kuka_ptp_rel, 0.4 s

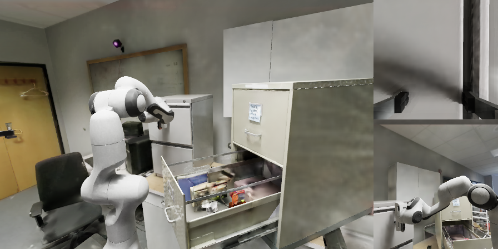R joints 26 1 -6 -109 -133 160 92, 641 245 576, 99 9 -10, 10 1 99, 78. Camera -338 -563 783, 81 54 -23, 54 -84 -5

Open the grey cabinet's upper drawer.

PTP_REL {A1 0.71, A2 -7.30, A3 1.06, A4 -8.69, A5 0.69, A6 -2.37, A7 -0.62}
